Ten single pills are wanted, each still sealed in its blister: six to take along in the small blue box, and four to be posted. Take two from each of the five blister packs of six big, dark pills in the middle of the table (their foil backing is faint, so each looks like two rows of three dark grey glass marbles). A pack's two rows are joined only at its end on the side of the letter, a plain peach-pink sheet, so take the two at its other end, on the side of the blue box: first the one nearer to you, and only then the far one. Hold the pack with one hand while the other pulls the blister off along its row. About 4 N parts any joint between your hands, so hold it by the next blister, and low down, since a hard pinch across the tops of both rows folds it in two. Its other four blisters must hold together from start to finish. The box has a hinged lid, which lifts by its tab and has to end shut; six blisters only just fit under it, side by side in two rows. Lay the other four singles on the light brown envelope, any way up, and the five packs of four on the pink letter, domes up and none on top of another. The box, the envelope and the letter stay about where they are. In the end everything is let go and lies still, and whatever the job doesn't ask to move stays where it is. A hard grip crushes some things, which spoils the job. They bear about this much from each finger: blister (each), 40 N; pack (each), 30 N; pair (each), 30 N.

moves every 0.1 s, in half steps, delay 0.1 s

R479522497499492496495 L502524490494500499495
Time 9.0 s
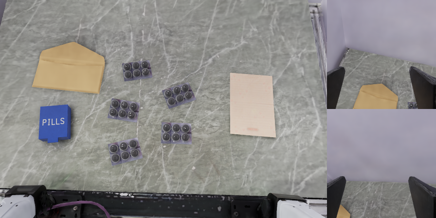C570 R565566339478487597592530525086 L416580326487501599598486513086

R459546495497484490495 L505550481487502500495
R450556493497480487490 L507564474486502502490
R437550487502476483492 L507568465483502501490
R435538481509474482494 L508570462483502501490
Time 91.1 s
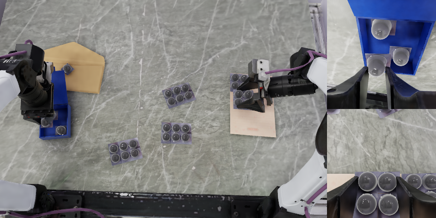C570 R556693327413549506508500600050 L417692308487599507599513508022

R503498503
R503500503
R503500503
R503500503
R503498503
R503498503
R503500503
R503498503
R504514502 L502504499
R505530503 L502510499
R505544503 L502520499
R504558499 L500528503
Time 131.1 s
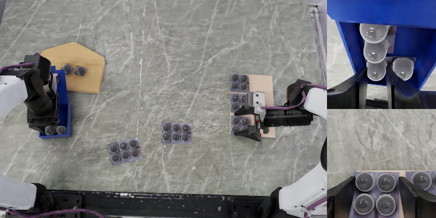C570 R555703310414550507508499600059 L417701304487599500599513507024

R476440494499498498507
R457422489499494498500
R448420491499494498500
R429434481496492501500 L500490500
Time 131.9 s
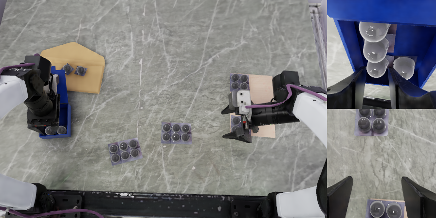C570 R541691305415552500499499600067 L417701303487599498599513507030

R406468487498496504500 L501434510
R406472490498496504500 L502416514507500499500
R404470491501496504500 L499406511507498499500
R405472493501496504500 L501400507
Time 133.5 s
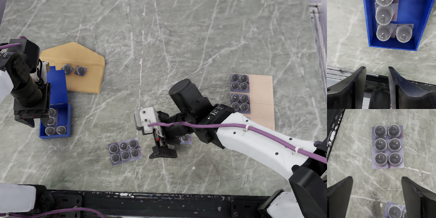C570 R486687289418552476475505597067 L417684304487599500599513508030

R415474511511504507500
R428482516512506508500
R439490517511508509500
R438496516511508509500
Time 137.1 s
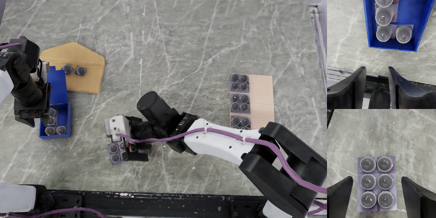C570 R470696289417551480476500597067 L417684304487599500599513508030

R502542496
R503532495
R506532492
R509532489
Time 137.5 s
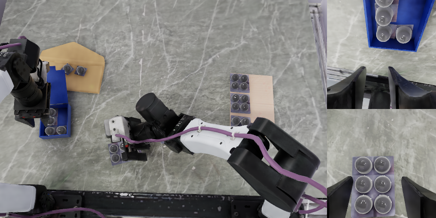C570 R469699290416551480476499597067 L417684304487599500599513508030

R513532487496496498500
R513528487496496498500
R514528486496496498500
R514528486496496498500
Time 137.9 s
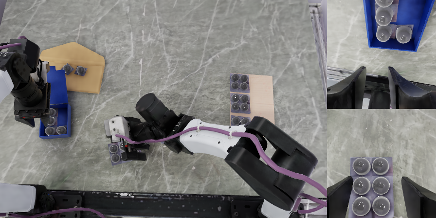C570 R468699291416550480476498597067 L417684304487599500599513508030

R516528484495496497500
R514526488495496497495
R508514494499496498495
R503502500500498500490
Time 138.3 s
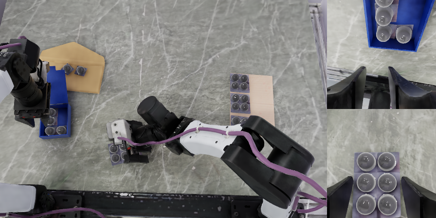C570 R470703288417551478474501597063 L417684304487599500599513508030

R501498502501498502490
R501496502500500500490
R501498502500500500490
R500498500500500500490
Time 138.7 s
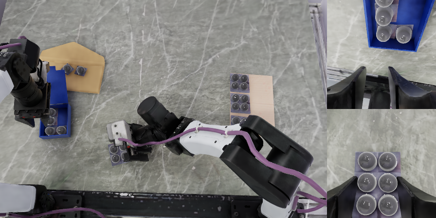C570 R470703288417551477473500596052 L417684304487599500599513508030

R501498502500500500490
R500498500500500500490
R500498500500500500495
R500498500500500500495
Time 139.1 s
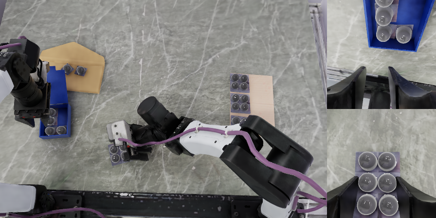C570 R470703288417551477473500596050 L417684304487599500599513508030

R500498500500500500495
R500498500500500500505
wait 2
R500476500
R501452502500504500500
R499432506500520500500
R496416514501536502500
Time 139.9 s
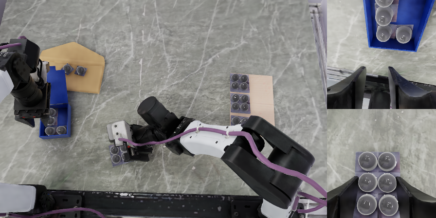C570 R471702288417551477473501596050 L417684304487599500599513508030

R493418529504552502500 L515498511500488500508
R494434534500560500500 L531498524500474497508
R493452548499566498500 L545494538502460496506
R493460563499570498500 L559486552506450495500
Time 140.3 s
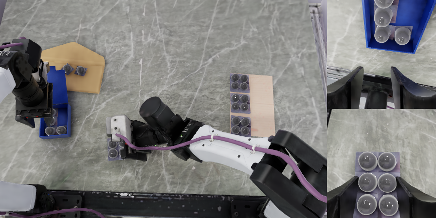C570 R470691290414551492490500600050 L419685305487599497598513513037

R492462572501572502500 L566480554510446494500
R490460579504572505500 L568480550509442495500
R487456581506572508500 L568480544508440494500
R484450587508572509500 L570480543506440495500
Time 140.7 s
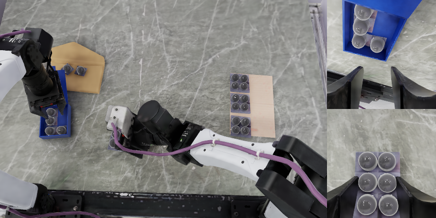C570 R472692296419556514518501598050 L427685313489599498593511536037

R479446590510572512500 L572480542506438495500
R476448593512572514500 L575480539505438493500
R479462590509572511500 L575482536505438493500
R485478588505572509500 L575482534505438493500
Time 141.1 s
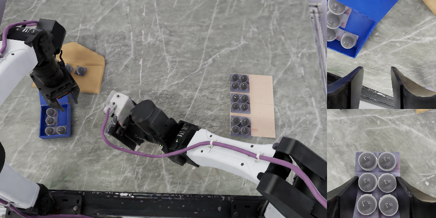C570 R471688306425555537544499590050 L437684319492600498580508559037

R489488587506574508500 L575482531505438493500
R494492583506574508500 L577482530505438493500
R497502578505574506500 L578482528506438495500
R499508571505574506500 L580484524506438495500
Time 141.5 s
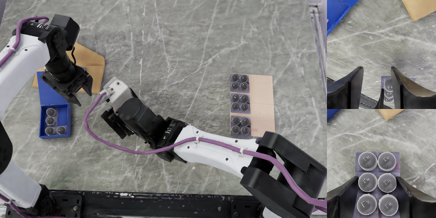C570 R469689316438554557567498574050 L447684323495600498562505578037

R503526557505566506500 L581490519505438493500
R505542543507558505500 L579494517505438493500
R507530530507542505500 L558494517506452495500
R501516526509530508500 L545510517506468495500
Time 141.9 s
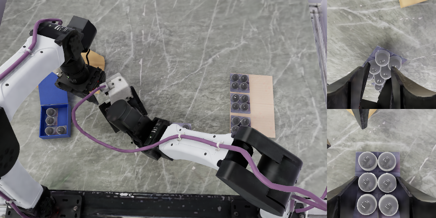C570 R470698322457557570584497555050 L459684325497600498538503593037

R493494526512522511500 L533520514506480498500
R489486525513518513500 L527532511504488499500
R491490523512516511500 L523532502502494499500
R493496519511516509500 L517532499
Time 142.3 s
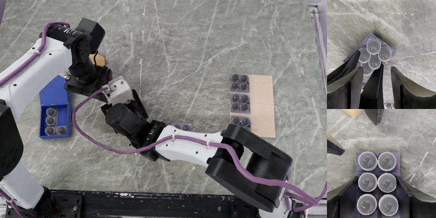C570 R471700322459556572585497552050 L463687327498600500531501595037

R493498519511516509500 L511526501
R494500518511514509500 L508524501
R494500515511514509500 L507522499
R494494515509514508500 L507522496
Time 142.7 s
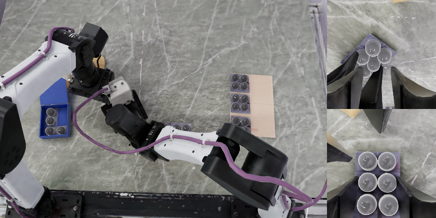C570 R470702323459555572586497551050 L463690327498600500530500595037

R499492514509514508500 L507522496
R500492513508514506500 L506522495
R500492513508514506500 L506518495
R500492513508514506500 L506512495
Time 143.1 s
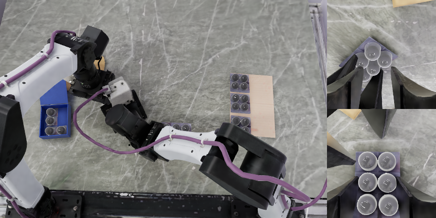C570 R470702323459554573586498550050 L463693327498600500530500595037

R499494511508512506500 L506506498
R501494510505508503500 L505504496
R501494507504506502500 L506504495
R502496506 L506504495
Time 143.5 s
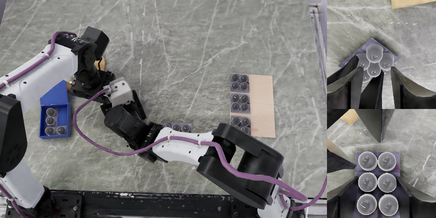C570 R469701324461552576588498547050 L464694327498600501530500595037

R501496502 L503504495
L500502497
hold
hold
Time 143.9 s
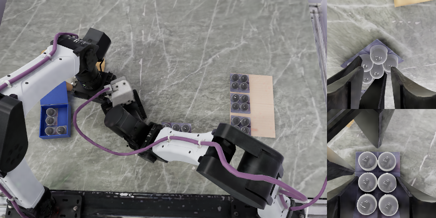C570 R470701325462551577589498545050 L464694327498600500530500595037

hold
L501512502
L501526502
L501538502
L501544502
L502532506
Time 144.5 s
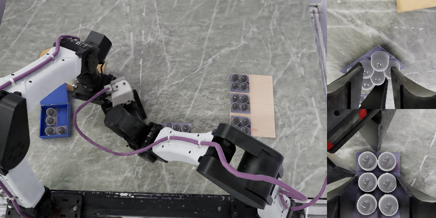C570 R470701325462551577589498545050 L464698326498600499530501595037

L504520507
L502508506
L501502504
hold
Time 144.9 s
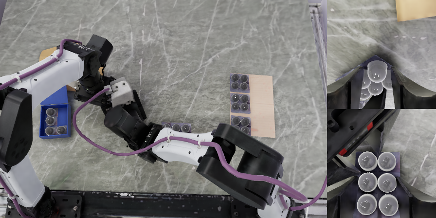C570 R470701325462551577589498546050 L464702327498600500530501595037

L501498502
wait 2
L500498500500500500494
L500498500500500500494
L500498500500500500488
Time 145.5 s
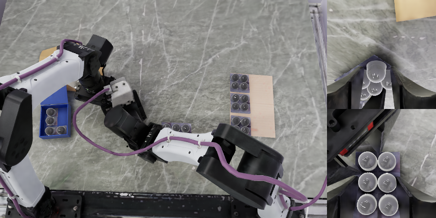C570 R470701325462551577589498546050 L464702327498600500530501596034

L501498502500500500488
L500498500500500500488
L501498502500500500489
L501498502500500500494
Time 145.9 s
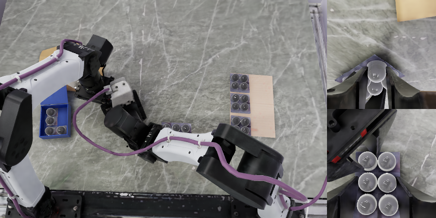C570 R470701325462551577589498546050 L464702326498600500530501596023

L501498502500500500494
L501498502500500500494
L501498502500500500504
L499498508
L496498514
L492498522
L489496530
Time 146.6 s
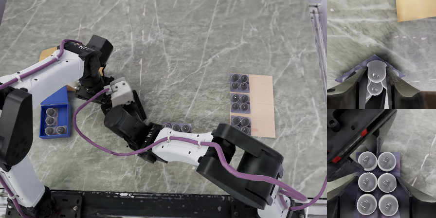C570 R470701324462552577589498546050 L464702326498600499530502595023

R497496503 L485492538
R497496503 L482488547
R496496501 L476464552508504501500
L473442559511508504500
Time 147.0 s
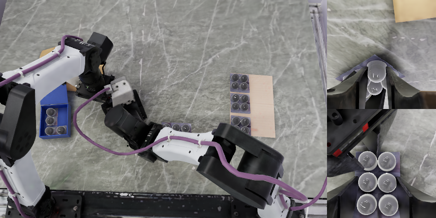C570 R470701325462551577589498545050 L464702327499600495531505595023

L467426572514522504500
R506512492 L465416586517536504500
R514528486494498490500 L459422597517546504500
R513534484492496491500 L455434595514554504500
